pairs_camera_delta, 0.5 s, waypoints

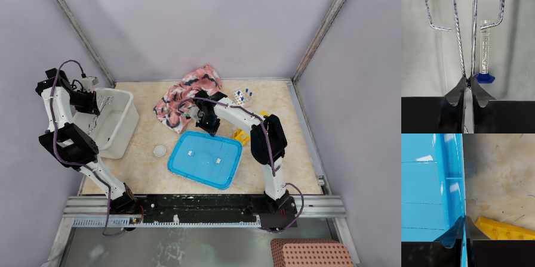R 57 2 885, -13 43 89, 42 -79 44, 2. L -489 -102 850, 14 3 99, 98 15 -15, 6. Camera 859, -3 -48 -87

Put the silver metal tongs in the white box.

R: position x=+31 y=-6 z=+9 rotation rx=+2.3 ry=+3.1 rz=+14.5 grip=-2 | L: position x=-2 y=+42 z=+95 rotation rx=+1.9 ry=-1.9 rz=+0.9 grip=-6
